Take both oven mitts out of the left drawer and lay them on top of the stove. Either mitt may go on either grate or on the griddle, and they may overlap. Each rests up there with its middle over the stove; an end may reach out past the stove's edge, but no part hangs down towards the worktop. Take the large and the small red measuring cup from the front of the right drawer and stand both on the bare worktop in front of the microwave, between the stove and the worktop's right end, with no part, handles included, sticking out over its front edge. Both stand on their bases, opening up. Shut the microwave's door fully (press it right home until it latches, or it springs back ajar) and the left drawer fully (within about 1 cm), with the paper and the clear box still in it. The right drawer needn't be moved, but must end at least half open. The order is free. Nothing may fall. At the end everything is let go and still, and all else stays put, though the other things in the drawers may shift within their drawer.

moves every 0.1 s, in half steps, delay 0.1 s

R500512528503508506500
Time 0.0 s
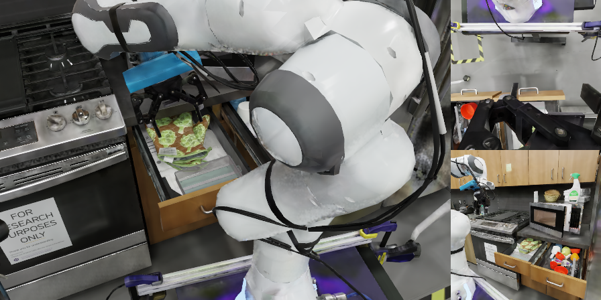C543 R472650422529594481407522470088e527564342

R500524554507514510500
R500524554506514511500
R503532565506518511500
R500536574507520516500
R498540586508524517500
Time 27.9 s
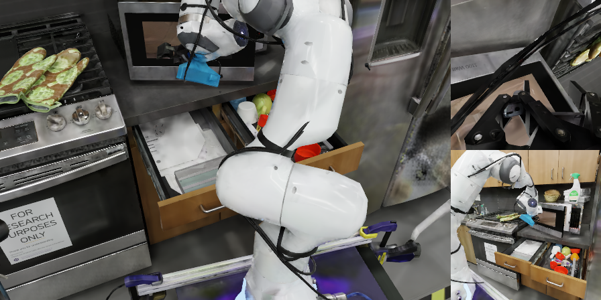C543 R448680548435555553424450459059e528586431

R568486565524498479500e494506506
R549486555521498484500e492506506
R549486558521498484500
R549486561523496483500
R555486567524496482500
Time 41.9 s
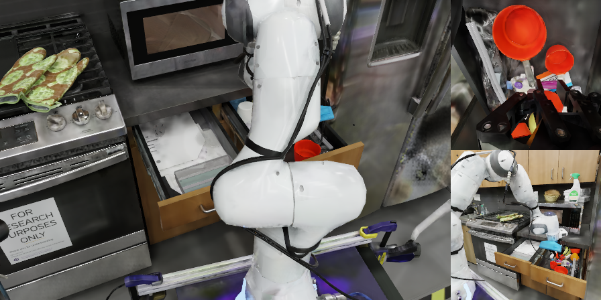C543 R548730522503596529403510476027e522587432

R497490494
R499494499
hold
hold
R501504501
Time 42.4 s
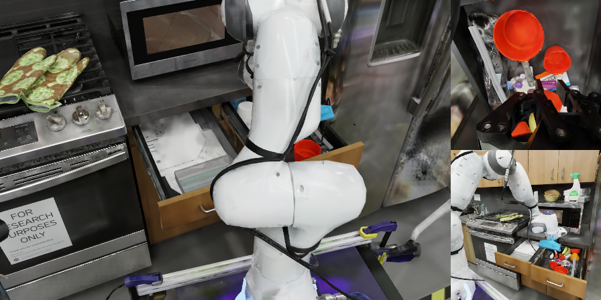C543 R548728521503596529403510476027e522585431

R500504503
R500504503
R500504503
R500504503
R500504503
R500504503
R507524490
R513542479
R521564465
R527578456
R524566465
R521560473
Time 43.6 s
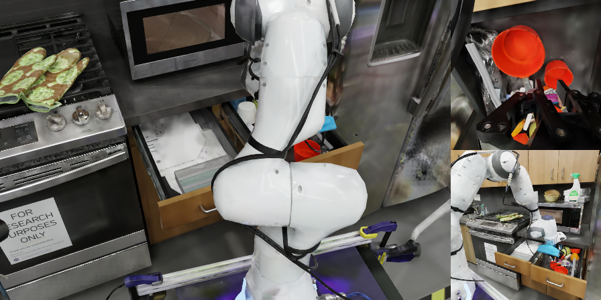C543 R550736515503596528403510477027e527588433

R516556482
R507554493
R504556501
R503556508
R501556513
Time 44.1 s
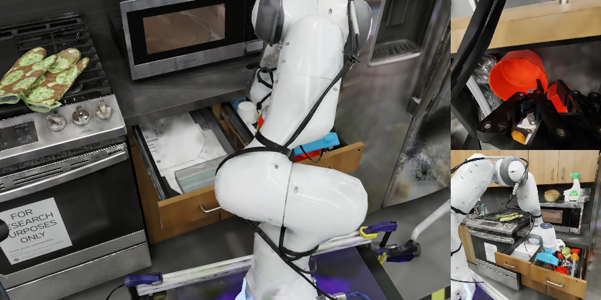C543 R552747510503596528403510476027e536595436

R503540514
R503526514
R504512516504500501472
R503504514504500501472
R503500511504500501475
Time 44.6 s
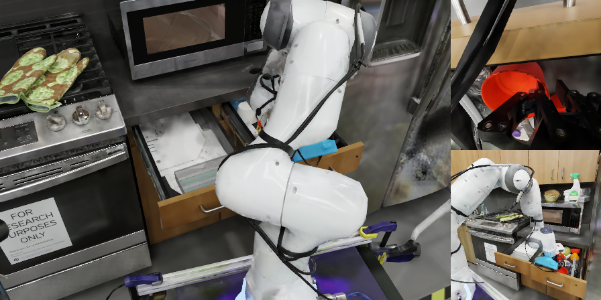C543 R552753510503596528403509476025e540600439

R504500510503500500485
R501502507503500500493
R501504504501500499494
R500504503501500499494
hold
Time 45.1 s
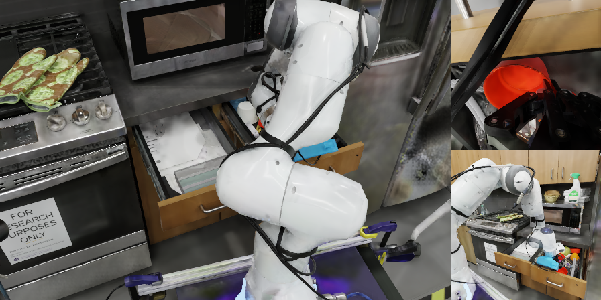C543 R553752512503596529403510477006e542601439

hold
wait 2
R499476499
R499448499
R497412500
R496376501
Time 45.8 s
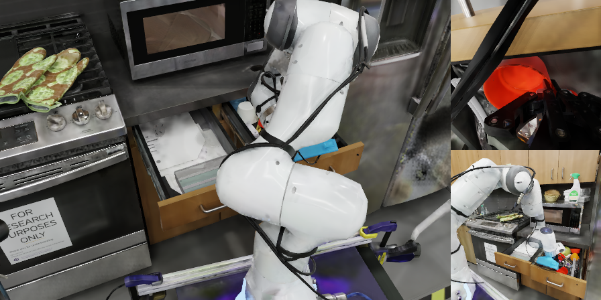C543 R553751512504595530403511477006e540599438

R484348507
R473332507497502506494
R465330510497502506494
R462336510496504507494e430398406
R466362503494504506494
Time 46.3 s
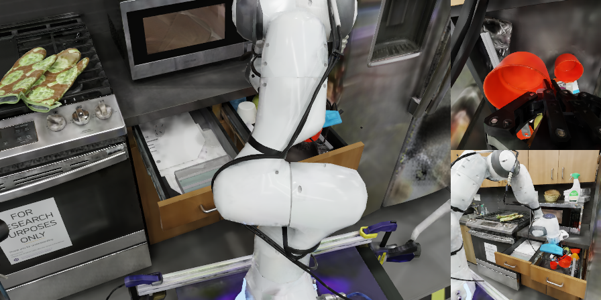C543 R553729520504595532404513475006e526586431

R472386494494506506494
R482426482494506506494
R487458473493506507494
R490478467492504506494
R493486467493504504494
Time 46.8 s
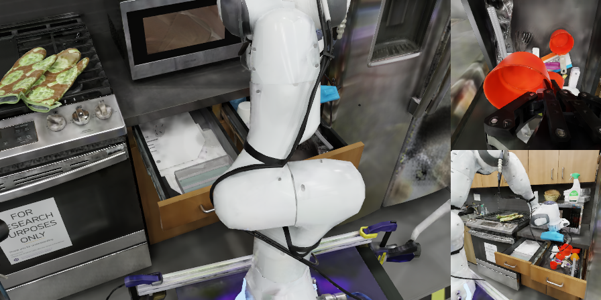C543 R549713525504595532404512475006e520578423

R493484470493504504494
R490482473493504504494
R490482479496504504494
R493482484
R496488490
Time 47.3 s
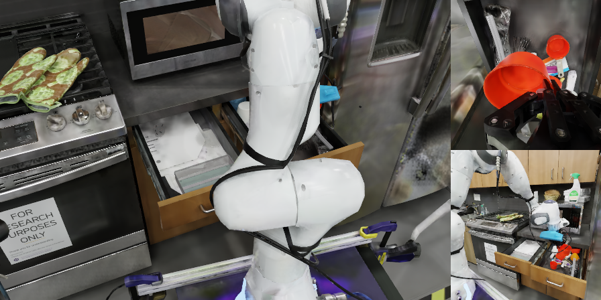C543 R549712522503595530403510476006e520577422

R500496494
hold
R501504501
R501504504
R500504506
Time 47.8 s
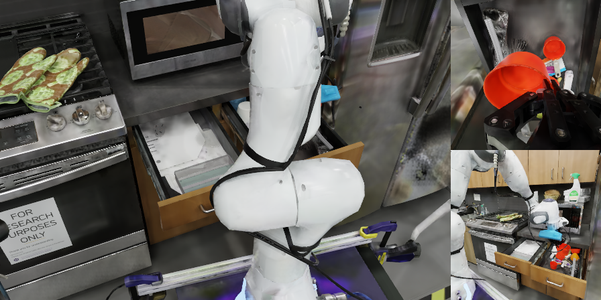C543 R548711520502596529403509477006e519575420

R500504506
R500504506
R501504507
R503504506
R503504506
R473502515501494499494
R443500522501486499494
R446500522500488500494
R433498524500486500494
R429498525500484500494
R418496528500480500494
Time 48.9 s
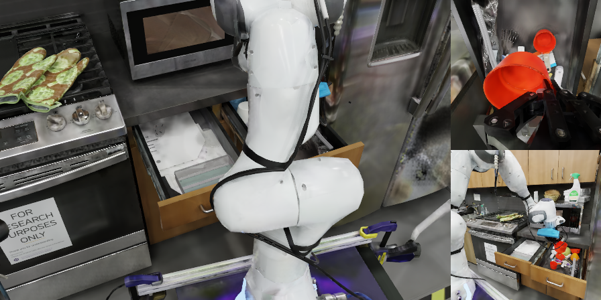C543 R539710523501595530405510470006e517576420

R436498524500486500494
R432498525499484501494
R429498525499484501494
R419496529499480501494
R435498525499486501494
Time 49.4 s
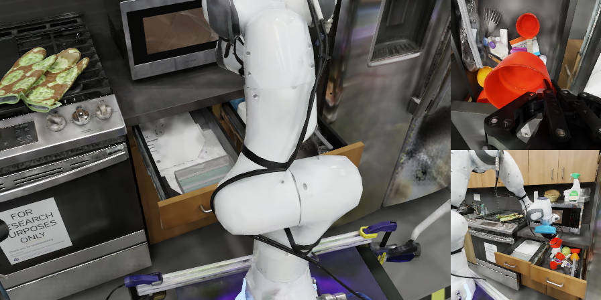C543 R525709527497595530409510459006e514576420

R432500525499486501494
R428500527500484500494
R416498529500480500494
R432500525499484501494
R431500527499486501494
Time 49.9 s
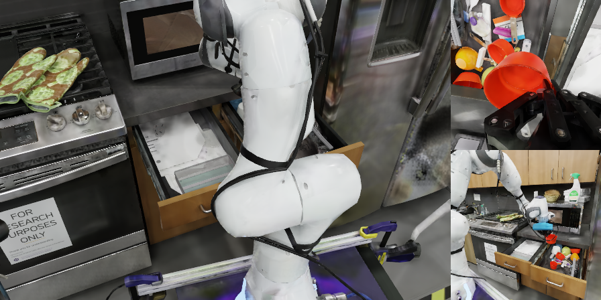C543 R511708531494595529415511449006e510577421

R428500530499484501494
R416500532499482501494
R433500527499486501494
R431502527500486500494
R426502528500484500494
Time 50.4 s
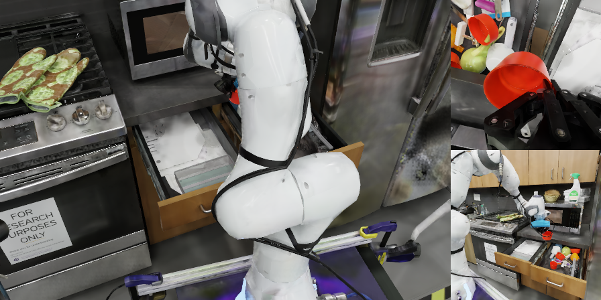C543 R497707535491595528421510440006e506579422

R415502531499482501494
R431502527499486501494
R431504530499486501494
R426504531499486501494
R415504534499484501494
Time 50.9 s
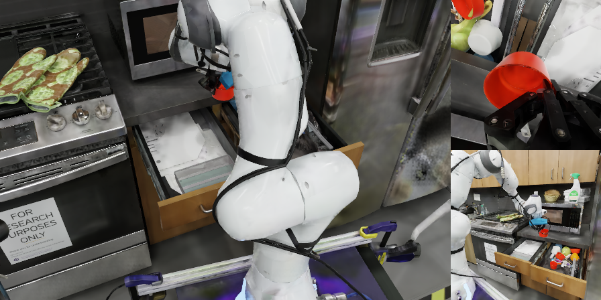C543 R484706539488595527427510432006e503582424

R432504528499488501494
R428506530500486500494
R424506531500486500494
R412506534499484501494e486538528
R429506528499488501494e491532525
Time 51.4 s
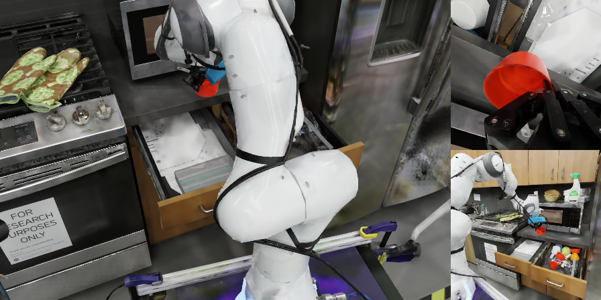C543 R471706542486595527433511426006e499586426

R428506532499488501494
R426506534499486501494
R416506538499484501494
R433506532499488501494
R428510532499488501494
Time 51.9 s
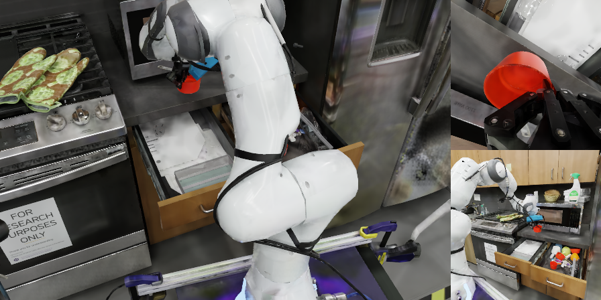C543 R457706546484595525441511420006e496591430

R422516532499488501494
R429516531499488501494
R446534525499492501494
R469554520
R484554516
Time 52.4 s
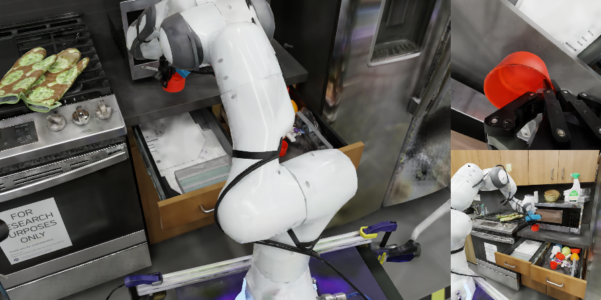C543 R444708550482596523448511415006e492598433

R491546514
R491534514
R491524514
R493514513
R493508513
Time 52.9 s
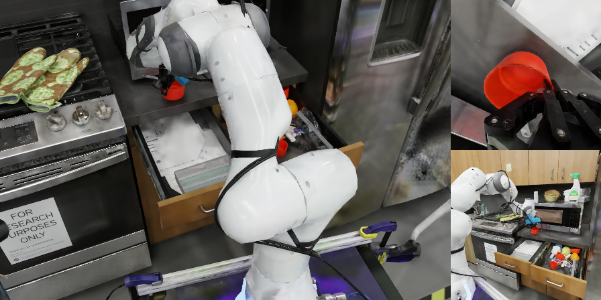C543 R443716550483596521448510415006e491604436

R493504513504500504522
R493502513504500504522
R493502513504500504521
R494502511504500504512
R496504510
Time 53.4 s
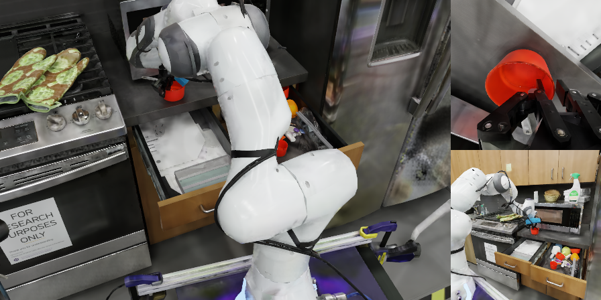C543 R443716550482596522448510415026e491604436

R499506507
R500504506
hold
hold
hold
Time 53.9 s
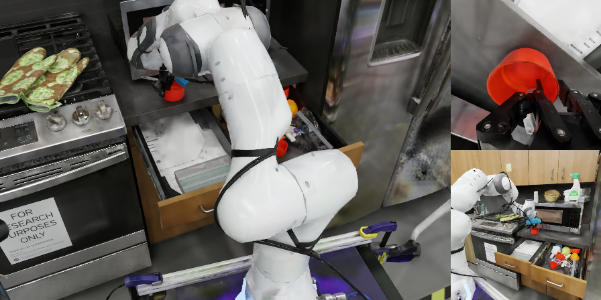C543 R443717552481595523447510416028e491605437

hold
hold
R501472496
R501444493
R517414486497504500500
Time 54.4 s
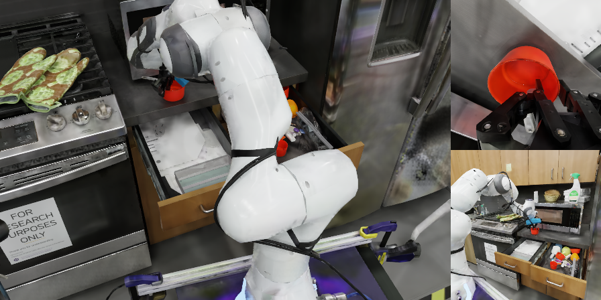C543 R442716552481595524448511415028e492604437

R535394476496510501500
R568416463493520501500
R593446452490530501500
R608476444487534501500
R612492442489536503500
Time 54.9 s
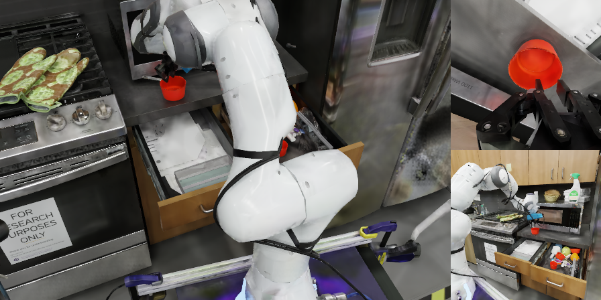C543 R447703554480594527443512418028e494597434

R609498445490538504500
R606496448493540504500
R606494448493540504500
R603492448494540506500e537446466
R602492449494540506500e537448466
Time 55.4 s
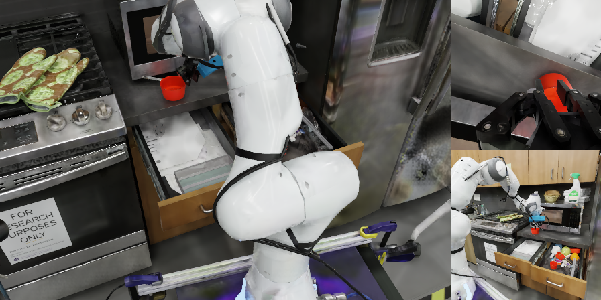C543 R466704550484595527428507431028e499590430

R602494449494540506500
R599494449496540507500
R595496451496538507500
R595500451496538507500
R595504451494538506500
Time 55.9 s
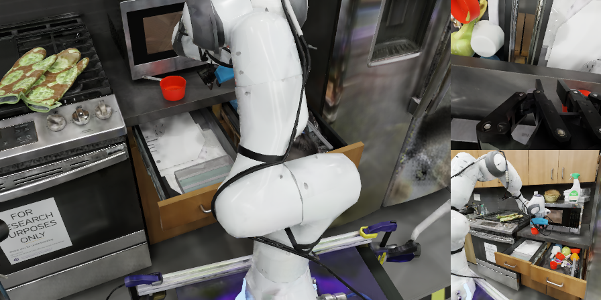C543 R487706546487595529413503451028e505586428

R596506452494538506500
R595510454494538506500
R593514455496536507500
R591516455496536507500
R589520456497536506500
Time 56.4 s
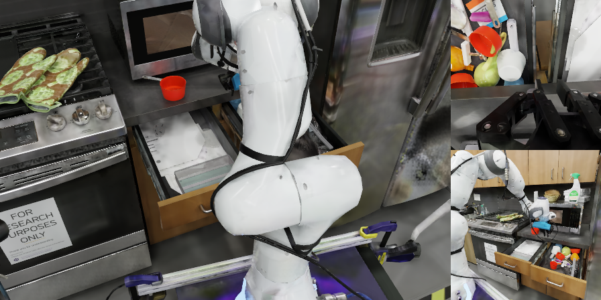C543 R505710542490595529405499469028e510584428

R586524459497534506500
R584528459497534506500
R582534463496532504500
R579542466496532504500
R578548470497530506500
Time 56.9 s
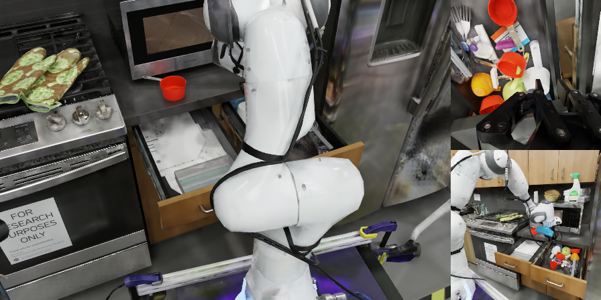C543 R520716538492595529401496486028e514584429

R572552473497530506500
R565550475499526504500
R555542479497522503500
R542534483499518501500
R531524489500512503500e523510509
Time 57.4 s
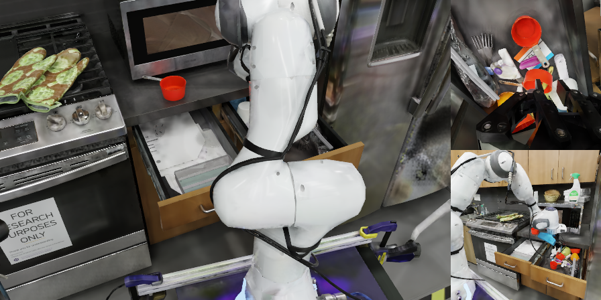C543 R536726533495596528400494504028e519588433

R524518493500510503500e521508507
R520514494500510503500
R520512494500510503500
R517510497501508501500
R514512497501508501500
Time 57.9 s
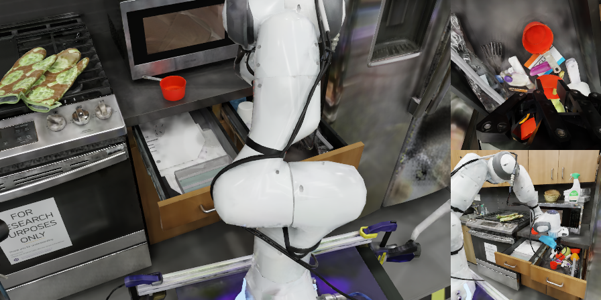C543 R541729532496596528401493509028e522590434

R514512497501508501500
R514512497499508501500
R511508497499506501500
R507504499
R504502499
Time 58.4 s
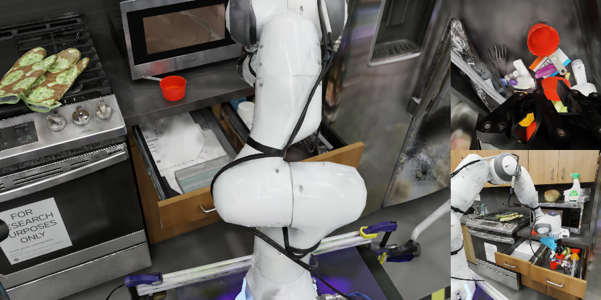C543 R543731531496596528401493511028e524591435

hold
hold
hold
hold
hold
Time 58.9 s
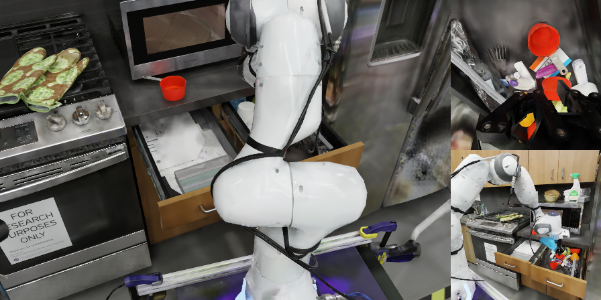C543 R543732532496596528401493512028e524591436

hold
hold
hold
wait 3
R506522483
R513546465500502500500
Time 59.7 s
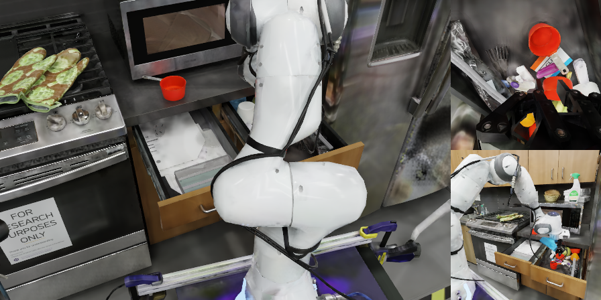C543 R544732532496596528401492513028e524591436

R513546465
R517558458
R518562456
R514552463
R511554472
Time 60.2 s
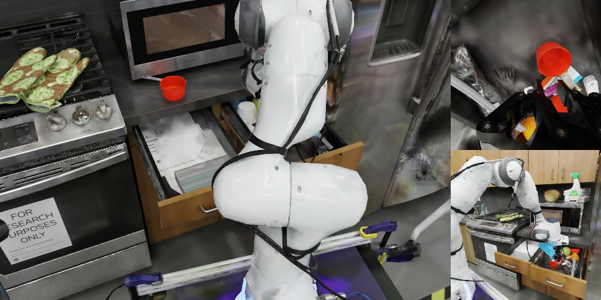C543 R546740526496596527402491516028e528595438

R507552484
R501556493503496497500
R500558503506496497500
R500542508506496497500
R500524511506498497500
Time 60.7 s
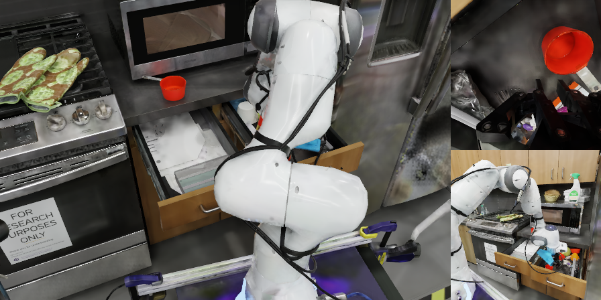C543 R547752520496596527402492516028e534601441

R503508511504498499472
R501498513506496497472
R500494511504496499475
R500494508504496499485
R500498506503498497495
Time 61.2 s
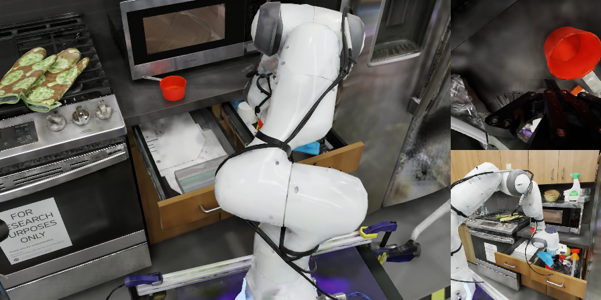C543 R547754521496596528402492516002e536604442

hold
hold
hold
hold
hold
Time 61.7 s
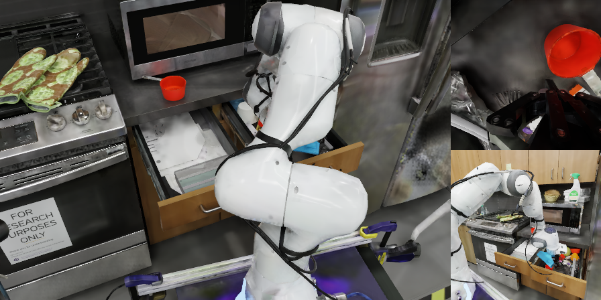C543 R547754522497596529401493515000e536604442

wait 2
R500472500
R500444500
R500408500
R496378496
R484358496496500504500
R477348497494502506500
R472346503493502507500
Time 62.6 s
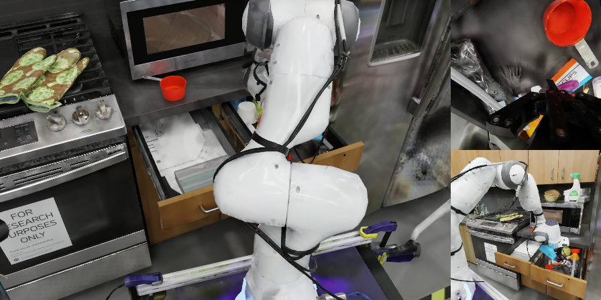C543 R549740527499595532401494514000e530596438

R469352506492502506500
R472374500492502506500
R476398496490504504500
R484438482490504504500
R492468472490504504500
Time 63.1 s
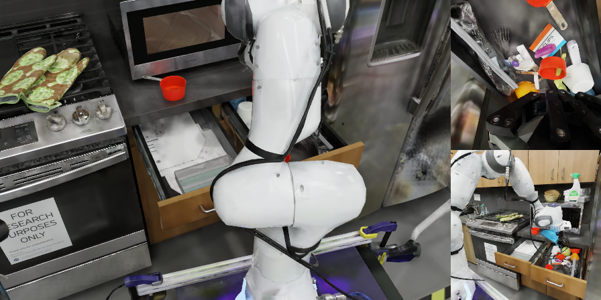C543 R544716535498594533401493513000e522584429

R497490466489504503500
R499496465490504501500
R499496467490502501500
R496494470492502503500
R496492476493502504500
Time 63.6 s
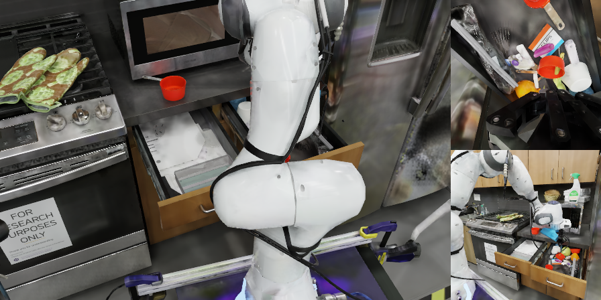C543 R544714534498595531401493514000e520582427

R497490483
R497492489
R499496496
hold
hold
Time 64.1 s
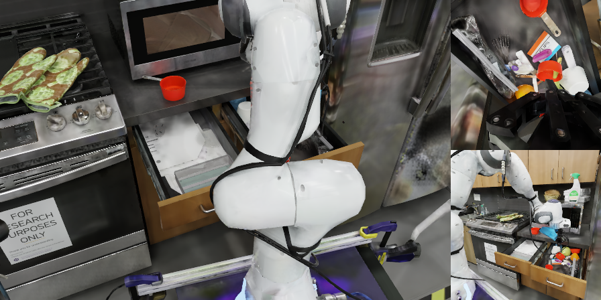C543 R544713531496596528401492515000e521580426

R500504503
R501502504
R501502504
R501502504
R501502504
R501502504
R501502504
R504526487501494499528
R506550469501488499528
R507550470501488499525
R513560465503486497516
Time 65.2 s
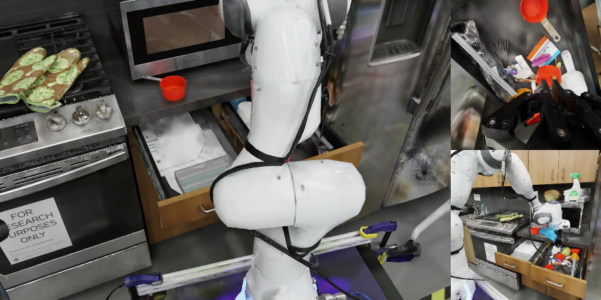C543 R543716528495596527401492512017e521581426

R514566460504484499506
R513572456506482497500
R516578451506482497500
R517580449506480497500
R516578451506482497500
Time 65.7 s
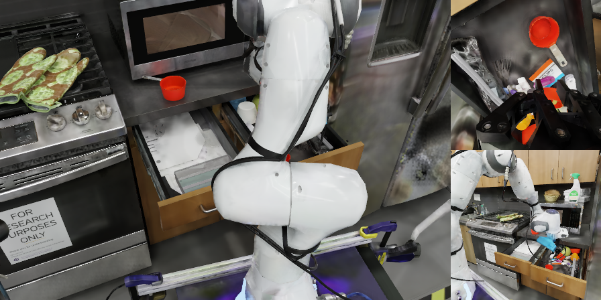C543 R544727520492596526400491503027e527583428

R517580455506482497500
R517582455506484497500
R514568466506488497500
R513566479504492496500
R510566490504496496500
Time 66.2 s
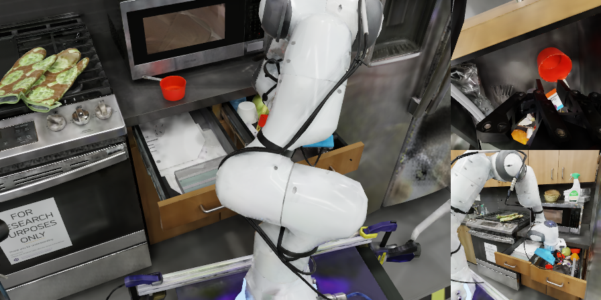C543 R546742509489596525401490491027e539590433

R506566503504498496500
R504568510
R507550513506502497500
R508532514506502497500
R510516513506502497472
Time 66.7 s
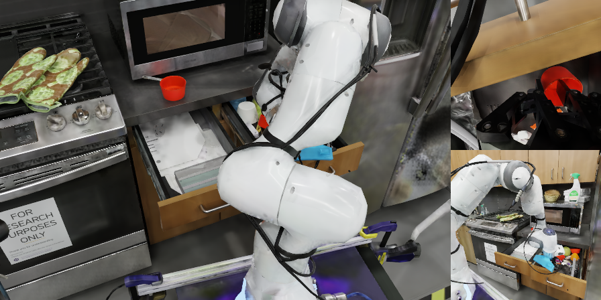C543 R546753507488596525401491489027e546598436

R510504513506502497472
R508500511504502496474
R507500510504502496485
R506502506503502497493
R504504504501500499494
